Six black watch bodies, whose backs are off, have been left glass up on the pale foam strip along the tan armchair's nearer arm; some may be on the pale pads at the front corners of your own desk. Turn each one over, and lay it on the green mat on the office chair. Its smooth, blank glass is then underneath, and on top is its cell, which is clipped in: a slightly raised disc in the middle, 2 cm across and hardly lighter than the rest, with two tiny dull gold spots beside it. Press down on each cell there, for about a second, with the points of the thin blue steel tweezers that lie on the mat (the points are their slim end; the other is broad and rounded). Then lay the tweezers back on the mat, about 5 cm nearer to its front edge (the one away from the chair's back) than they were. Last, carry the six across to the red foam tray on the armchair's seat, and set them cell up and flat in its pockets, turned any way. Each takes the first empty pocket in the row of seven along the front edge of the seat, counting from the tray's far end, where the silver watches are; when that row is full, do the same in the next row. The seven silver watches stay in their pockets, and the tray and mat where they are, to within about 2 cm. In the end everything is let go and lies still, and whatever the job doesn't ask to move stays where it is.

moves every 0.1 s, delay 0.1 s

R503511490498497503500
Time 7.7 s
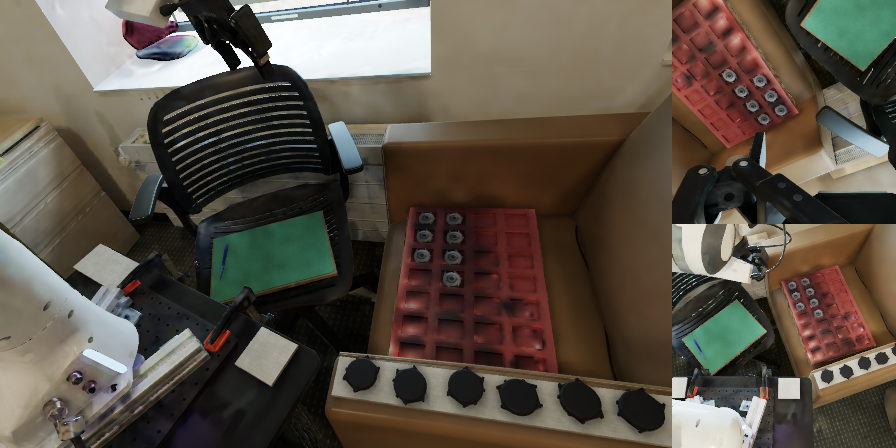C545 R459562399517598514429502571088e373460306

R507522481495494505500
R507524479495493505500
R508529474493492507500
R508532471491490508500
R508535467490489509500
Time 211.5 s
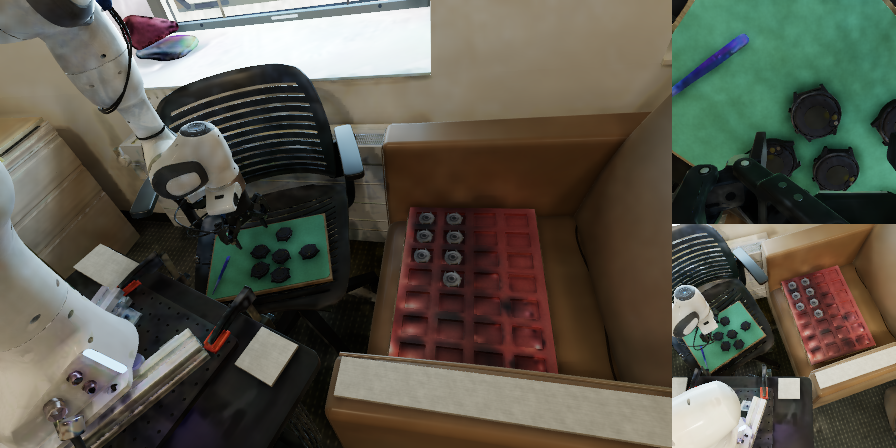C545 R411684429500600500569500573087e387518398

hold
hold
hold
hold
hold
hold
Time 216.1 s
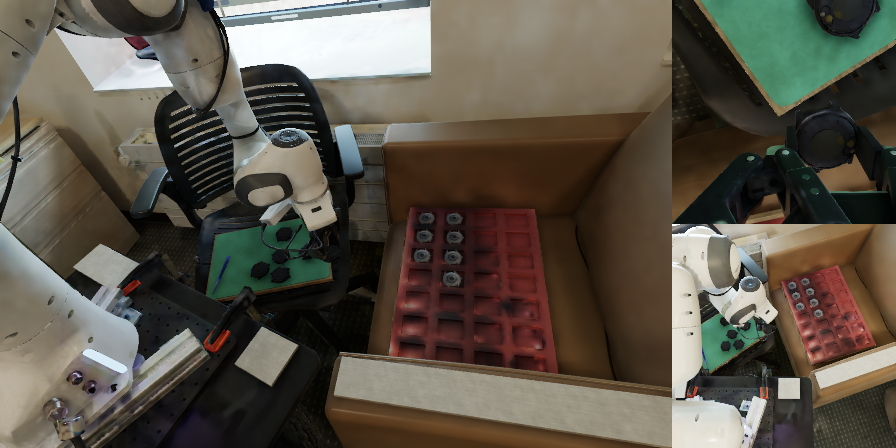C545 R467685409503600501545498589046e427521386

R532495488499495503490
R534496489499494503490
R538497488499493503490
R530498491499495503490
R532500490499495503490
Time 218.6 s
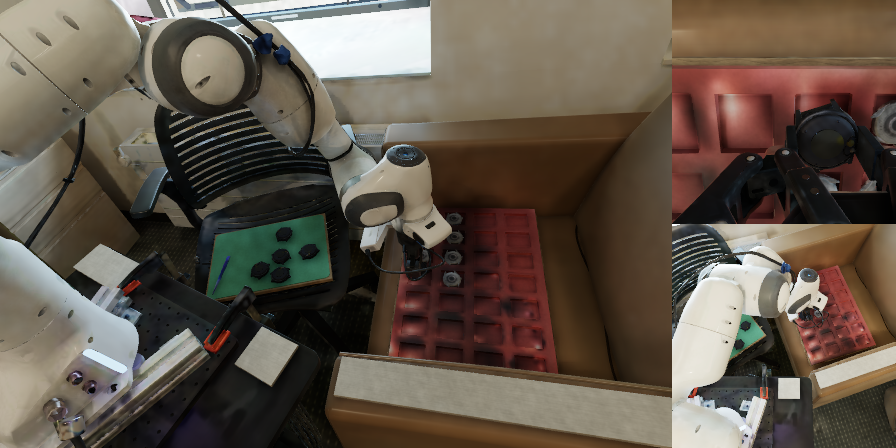C545 R515697398502600502523498597046e446543371

R499509500
R498506500
R498503500
hold
R498499500
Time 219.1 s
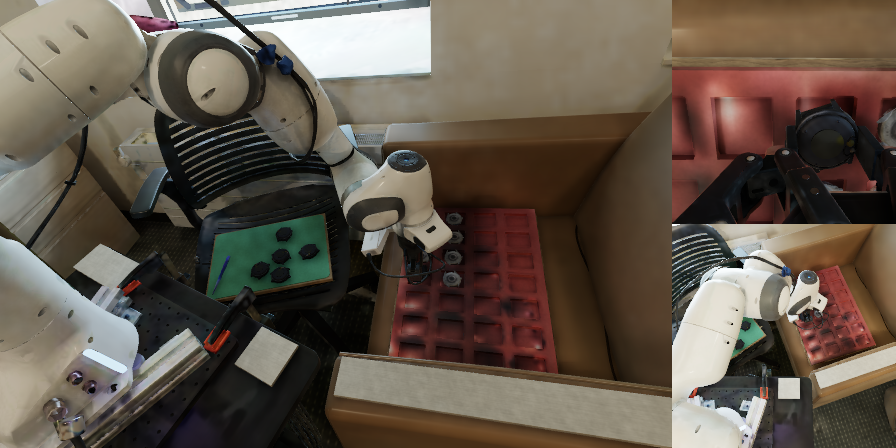C545 R515700398502600502522498597046e446546371

R498498500
R499498499
hold
hold
hold
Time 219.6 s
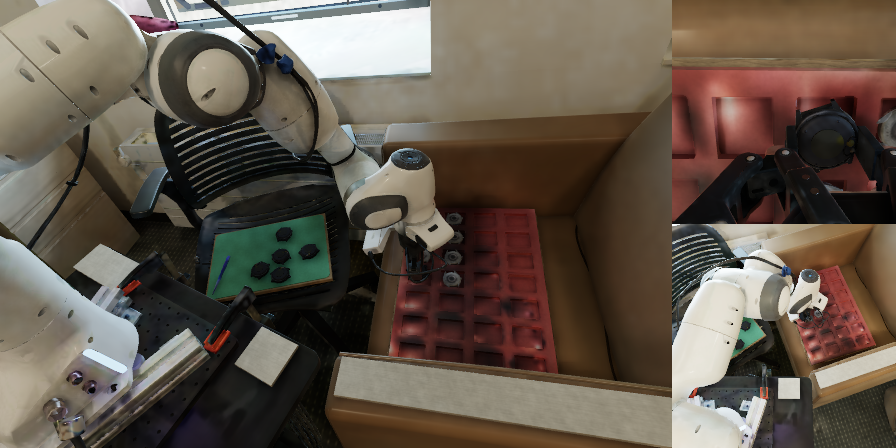C545 R515699398500600501522499597046e446546371

hold
hold
hold
hold
hold
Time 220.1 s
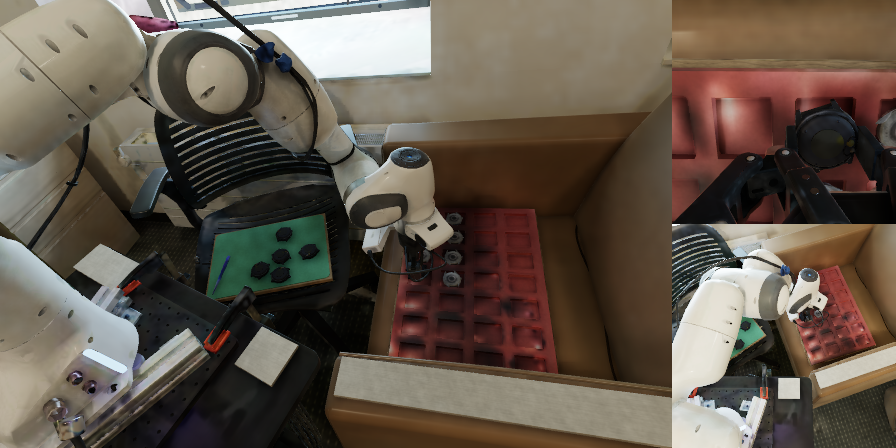C545 R515699398500600500523500597046e446546372

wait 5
R500502502
R502504504
R502506504
R503508504
R503510504
R504511504
R504511504
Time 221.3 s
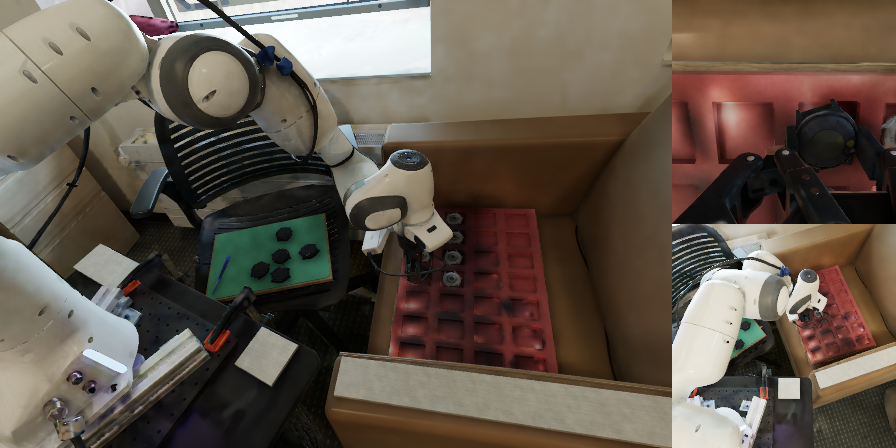C545 R514701398500600500523501597046e446548372

R505511505
R505508505
R505506504
R505504504
R505502503
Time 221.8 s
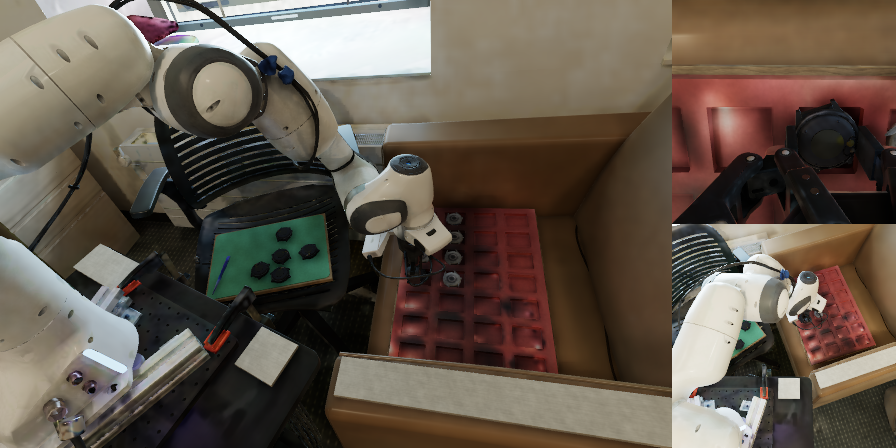C545 R514703398500600500523501597046e446550371

R505502503
R504502503
R504502503
R502502502
R502501501
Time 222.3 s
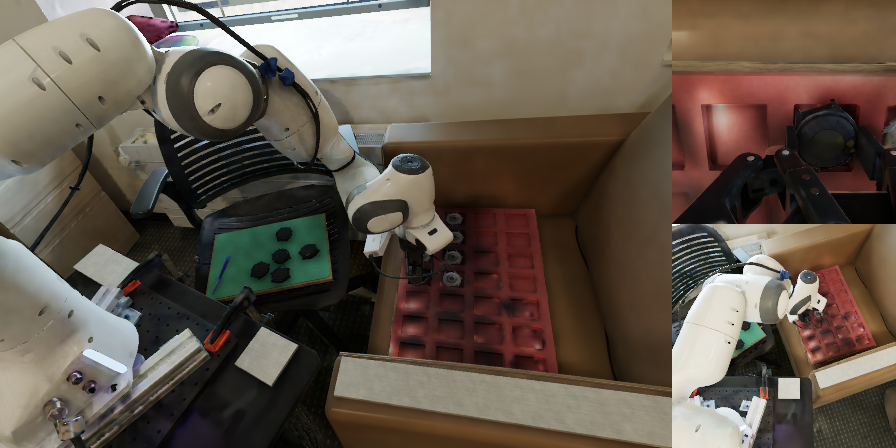C545 R515704399500600500523500597046e445551371

hold
hold
hold
hold
hold
R499499499501500500514
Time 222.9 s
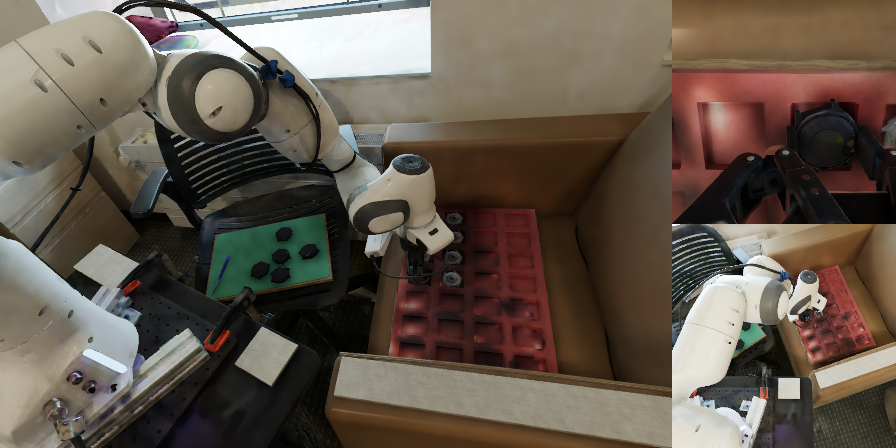C545 R516704399500600500523500597046e445552371

R499499499501500500511
R499499500501500500511
R499499500501500500505
R498487501
R497476501
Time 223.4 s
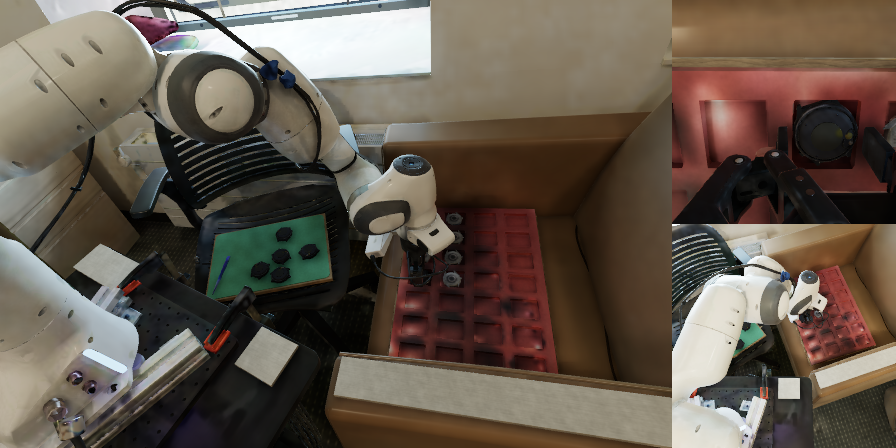C545 R516704399500600500523500597057e446551371

R485460502500499500511
R471447502500499500511
R456453502500499500513
R444464502
R437476500
